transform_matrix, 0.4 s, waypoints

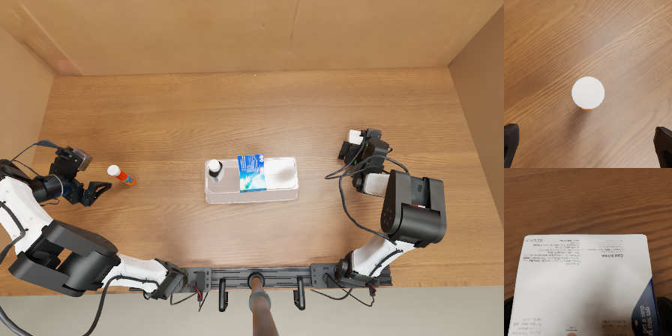R 421 -362 22, 74 -19 -64, -25 -97 0, 94. L 286 462 182, 48 -37 -80, -60 -80 1, 95. Camera 52 27 912, 32 -1 -95, -3 -100 0
right matrix: 0.620 -0.246 0.745 0.421 -0.154 -0.969 -0.191 -0.362 0.769 0.004 -0.639 0.022; gripper: 0.094
left matrix: 0.641 -0.599 0.480 0.286 -0.471 -0.801 -0.370 0.462 0.606 0.011 -0.796 0.182; gripper: 0.095

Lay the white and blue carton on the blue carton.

right matrix: 0.620 -0.245 0.745 0.422 -0.155 -0.970 -0.189 -0.361 0.769 0.001 -0.639 0.022; gripper: 0.084
left matrix: 0.642 -0.599 0.479 0.286 -0.470 -0.801 -0.371 0.462 0.606 0.013 -0.796 0.183; gripper: 0.084
